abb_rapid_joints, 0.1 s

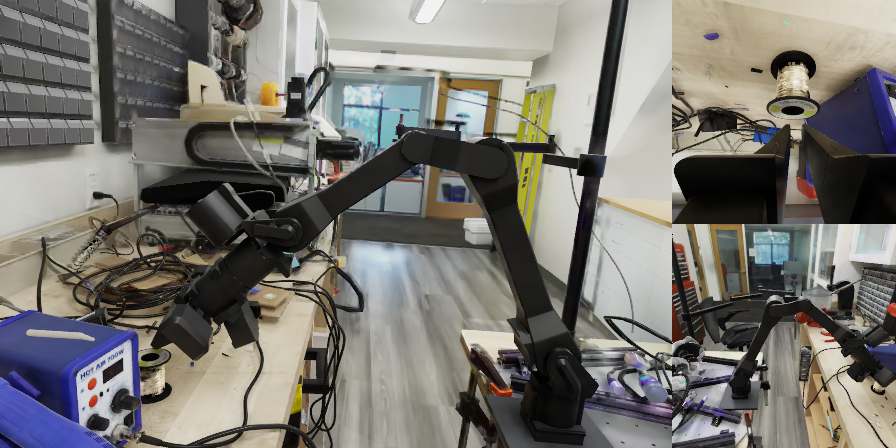R joints -1 116 79 -7 -6 172, 539 7 85, 71 9 -69, -15 99 -4, 10. Camera 285 562 381, 4 -98 -21, -100 -6 6
MoveAbsJ [-1.0,115.7,78.7,-7.1,-5.6,171.5], vmax, fine, tool0;
g_MoveTo 10.2;

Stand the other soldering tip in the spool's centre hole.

MoveAbsJ [-1.4,114.0,86.9,-18.7,-2.2,173.6], vmax, fine, tool0;
g_MoveTo 10.8;
